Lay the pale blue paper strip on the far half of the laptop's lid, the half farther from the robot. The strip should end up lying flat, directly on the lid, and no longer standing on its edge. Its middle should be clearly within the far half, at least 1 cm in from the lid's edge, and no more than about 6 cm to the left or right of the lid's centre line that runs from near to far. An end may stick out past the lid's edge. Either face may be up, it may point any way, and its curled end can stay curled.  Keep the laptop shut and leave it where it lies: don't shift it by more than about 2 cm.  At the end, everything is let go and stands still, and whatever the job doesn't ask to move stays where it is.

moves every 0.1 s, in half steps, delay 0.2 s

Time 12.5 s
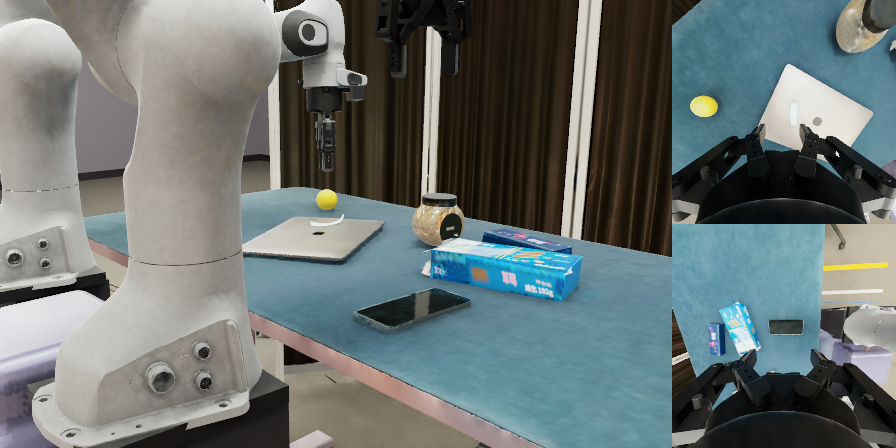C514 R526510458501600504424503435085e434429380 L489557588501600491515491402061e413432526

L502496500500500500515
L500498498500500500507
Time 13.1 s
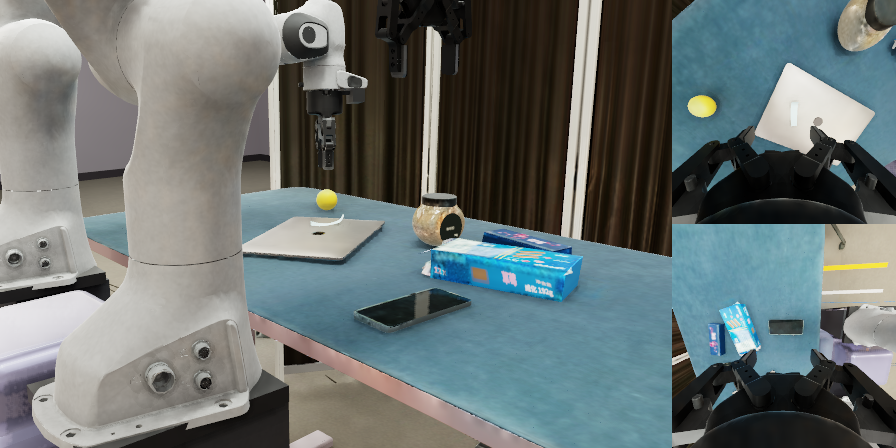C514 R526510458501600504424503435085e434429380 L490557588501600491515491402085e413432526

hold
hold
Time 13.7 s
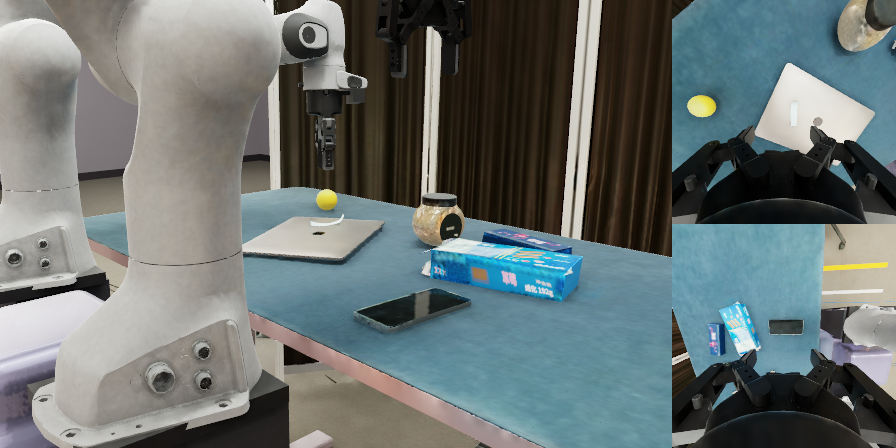C514 R526510458501600504424503435085e434429380 L490557588502600491515491402085e413432526

hold
hold
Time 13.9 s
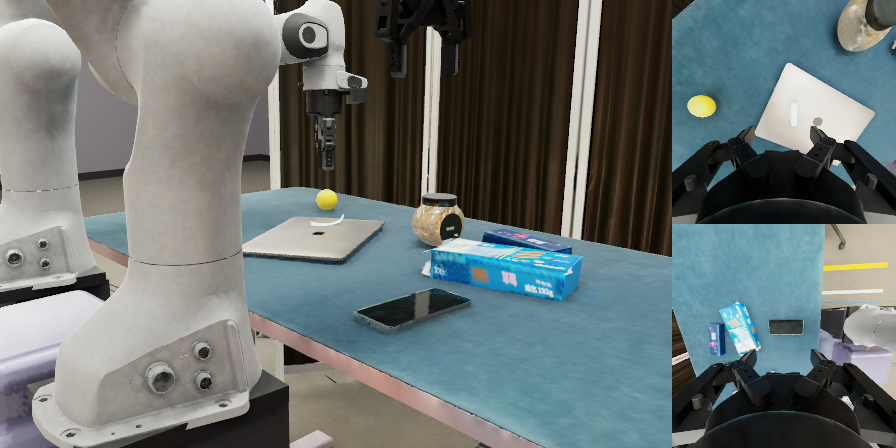C514 R526510458501600504424503435085e434429380 L490557588502600491515491402085e413432526

hold
hold
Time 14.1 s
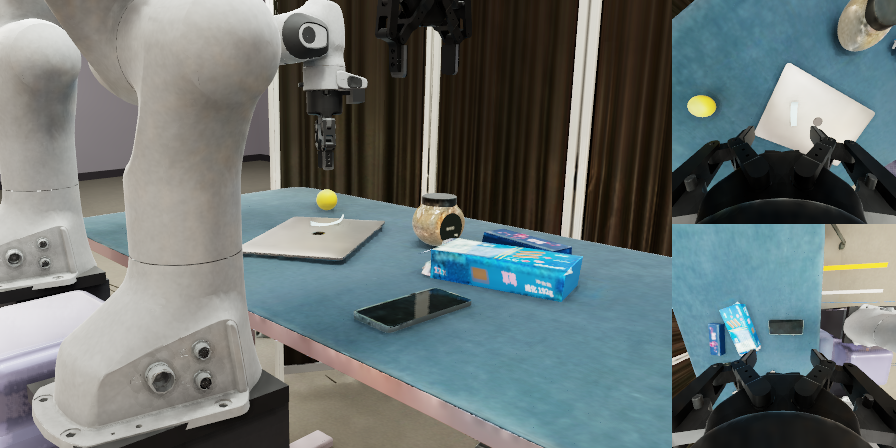C514 R526510458501600504424503435085e434429380 L490557588502600491515491402085e413432526

hold
hold
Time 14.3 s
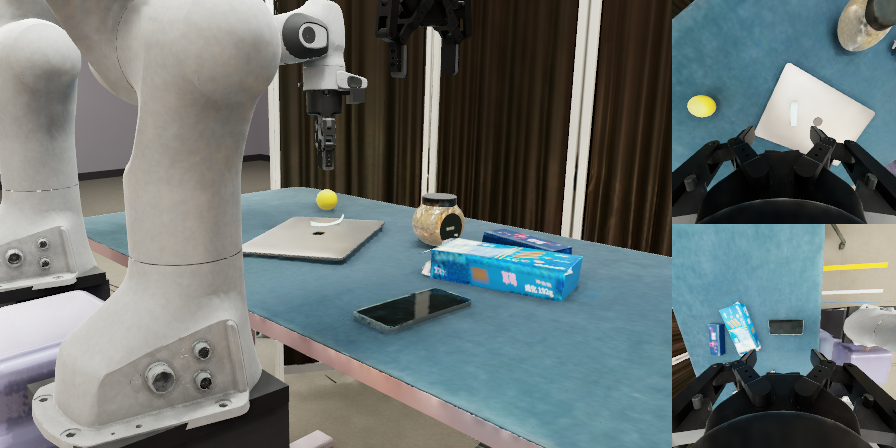C514 R526510458501600504424503435085e434429380 L490557588502600491515491402085e413432526

done
